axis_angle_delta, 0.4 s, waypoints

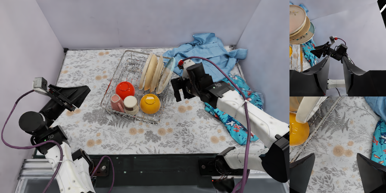R 311 -143 164, 66 24 -71, 37 -93 3, 81. L 211 246 344, 81 -57 15, -23 -8 97, 26. Camera -128 22 849, 52 2 -86, 0 -100 -2

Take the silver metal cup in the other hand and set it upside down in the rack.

right position: 0.7 -1.6 -0.2; rotation: 0.66 -0.54 -0.53 1.0; gripper: 8.1
left position: 0.0 0.0 0.0
